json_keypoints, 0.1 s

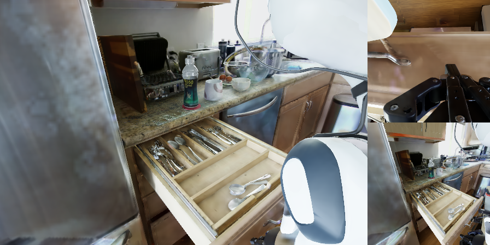R 202 380 -95, 43 -35 -83, 39 90 -18, 0. Camera 152 650 340, 61 -65 -46, -74 -67 -4
{"arm": {"points": [150.3, 422.6, 5.1, 198.3, 371.2, -92.7, 206.2, 389.7, -96.4]}}

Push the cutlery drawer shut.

{"arm": {"points": [152.3, 421.2, 4.3, 199.9, 369.7, -93.6, 208.0, 388.6, -97.4]}}
